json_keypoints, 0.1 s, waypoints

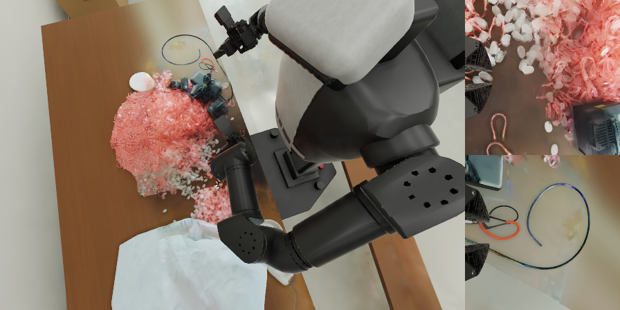R 134 -553 113, 36 -53 -77, -83 -56 0, 25. L 231 -116 33, 13 -39 -91, -94 -33 0, 13. Camera 299 184 943, -9 -27 -96, -95 31 0
{"right": {"points": [90.9, -489.1, 204.9, 152.8, -540.4, 113.0, 115.3, -565.7, 113.0]}, "left": {"points": [214.9, -69.3, 142.0, 215.5, -121.7, 32.8, 246.4, -111.0, 32.7]}}

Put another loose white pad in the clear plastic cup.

{"right": {"points": [91.1, -488.4, 204.7, 153.5, -539.9, 113.2, 115.7, -565.5, 113.3]}, "left": {"points": [215.6, -70.0, 146.8, 222.2, -120.7, 37.8, 241.1, -114.3, 37.8]}}
